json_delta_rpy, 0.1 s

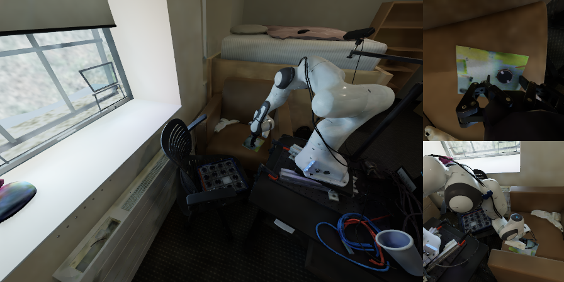R 395 -366 -281, 0 0 -100, -12 99 0, 80. Camera 117 684 618, 44 -63 -65, -82 -57 0

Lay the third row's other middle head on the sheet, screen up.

{"arm": {"position": {"x": 1.2, "y": 11.9, "z": 15.7}, "grip": 0.90}}
